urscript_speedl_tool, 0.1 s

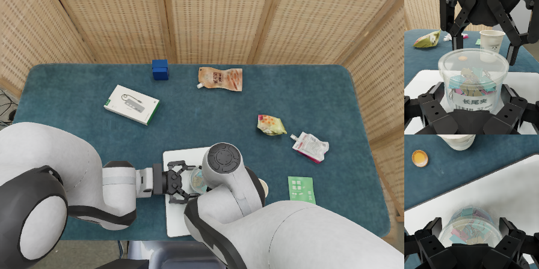R 59 802 137, 1 100 2, -29 2 -96, 83. L 0 829 145, 96 28 9, 9 0 -100, 82. Camera 869, 2 93 36, 100 -2 0

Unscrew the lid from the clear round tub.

speedl(in_tool([-0.002, -0.030, 0.003, 0.02, -0.04, -1.22]), a=5) # right
rq_move(34) # right
speedl(in_tool([0.000, 0.000, 0.000, 0.00, 0.00, 0.00]), a=5) # left
rq_move(76) # left
